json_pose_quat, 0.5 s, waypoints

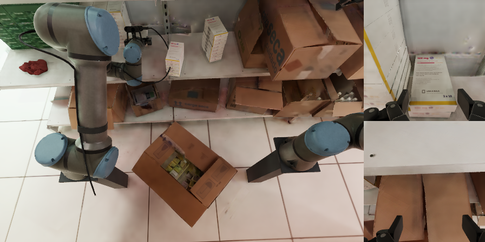R 372 -538 423, 49 1 -87, 0 -100 -1, 88. L 678 239 54, 87 2 -50, 3 -100 0, 76. Camera -210 27 853, 42 0 -91, -4 -100 -1
{"right": {"position": [0.372, -0.538, 0.423], "rotation": [0.003, -0.967, 0.000, -0.253], "gripper": 0.088}, "left": {"position": [0.678, 0.239, 0.054], "rotation": [0.008, -0.865, -0.011, -0.501], "gripper": 0.076}}

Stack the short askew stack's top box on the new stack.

{"left": {"position": [0.539, 0.155, 0.133], "rotation": [-0.020, -0.865, 0.036, -0.500], "gripper": 0.088}}
